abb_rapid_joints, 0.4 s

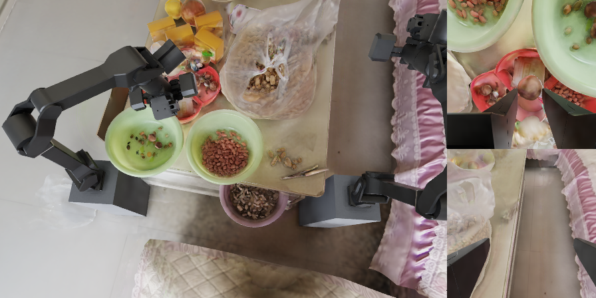R joints 0 70 74 -43 0 1, 358 -423 748, 79 -1 -62, -2 -100 -1, 86. L joints -47 91 77 -61 1 119, 228 172 601, 16 -19 -97, -22 95 -23, 24. Camera -164 9 1386, 30 1 -95, 6 -100 1
T_ROB_R: MoveAbsJ [-0.4,69.8,74.3,-42.5,0.4,1.1], vmax, fine, tool0;
T_ROB_R: g_MoveTo 86.0;
T_ROB_L: MoveAbsJ [-47.5,90.8,76.8,-61.4,0.6,118.6], vmax, fine, tool0;
T_ROB_L: g_MoveTo 23.8;

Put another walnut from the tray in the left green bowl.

T_ROB_L: MoveAbsJ [-45.0,83.5,58.3,-55.1,0.3,104.6], vmax, fine, tool0;
T_ROB_L: g_MoveTo 18.4;
